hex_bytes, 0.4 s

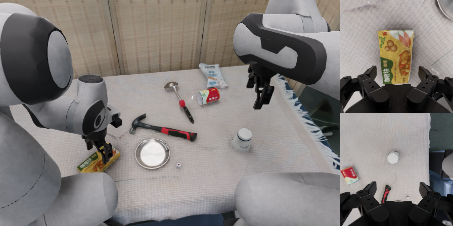R 262 524 527, -1 100 0, 2 0 -100, 85. L -263 776 470, -12 98 -18, 76 -2 -65, 85. Camera 835, 1 75 66, 100 -1 0

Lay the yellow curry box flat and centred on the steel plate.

8008008008008008000057E97EE8A280080080000B
